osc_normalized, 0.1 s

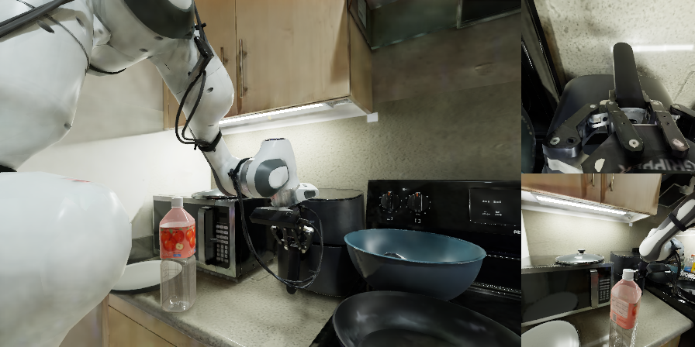R 650 -4 79, 31 -4 -95, 11 99 -1, 34. Camera -39 -291 316, 86 51 0, 51 -86 -1

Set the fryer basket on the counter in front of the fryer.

[0.000, 0.000, 0.000, 0.000, 0.000, 0.000, 1.00]
